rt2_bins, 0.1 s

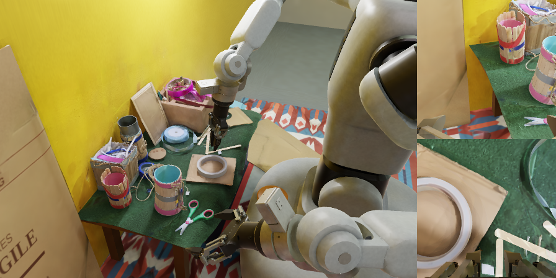R 418 -118 35, 11 11 -99, 64 -76 -1, 23. L 303 323 171, 80 -22 -56, -27 -96 1, 102. Camera 136 758 789, 26 -74 -62, -95 -33 0

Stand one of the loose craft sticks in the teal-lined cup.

0 129 126 127 127 129 128 196 128 128 128 128 128 128 0
